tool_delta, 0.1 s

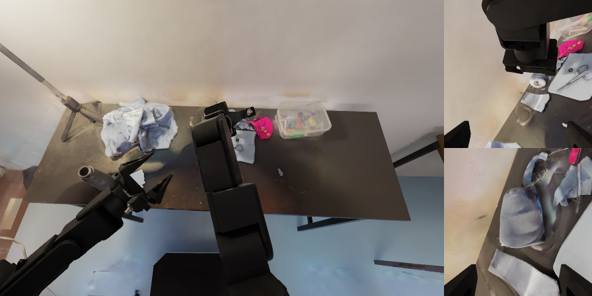R -8 585 382, 8 76 65, 34 59 -73, 60. L -162 477 174, 64 11 76, 52 67 -53, 71. Camera 659, -1 90 43, 100 2 0

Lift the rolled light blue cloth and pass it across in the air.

R502501500500500500501 L507495502501502501499
